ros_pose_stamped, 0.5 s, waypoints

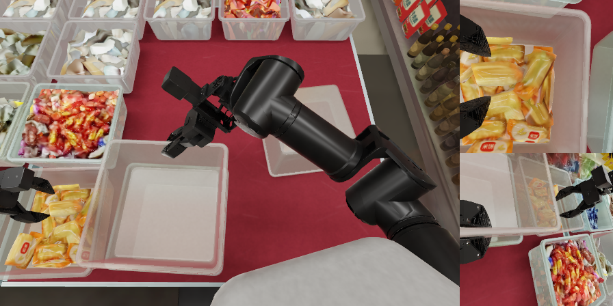R 434 228 244, -13 71 -70, 97 -7 -25, 6. L 327 576 114, 1 -22 -97, -100 -6 1, 59. Camera 152 62 855, 41 0 -91, 0 -100 0
right_pose: {position: {x: 0.4341, y: 0.2279, z: 0.2442}, orientation: {x: -0.705, y: -0.593, z: -0.193, w: 0.338}}
right_gripper: {position: 0.0060}
left_pose: {position: {x: 0.3266, y: 0.5756, z: 0.1137}, orientation: {x: 0.725, y: -0.680, z: 0.080, w: 0.079}}
left_gripper: {position: 0.0587}

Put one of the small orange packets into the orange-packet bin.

right_pose: {position: {x: 0.4294, y: 0.2291, z: 0.1896}, orientation: {x: -0.705, y: -0.593, z: -0.192, w: 0.337}}
right_gripper: {position: 0.0000}
left_pose: {position: {x: 0.3274, y: 0.5762, z: 0.1715}, orientation: {x: 0.731, y: -0.671, z: 0.093, w: 0.079}}
left_gripper: {position: 0.0603}
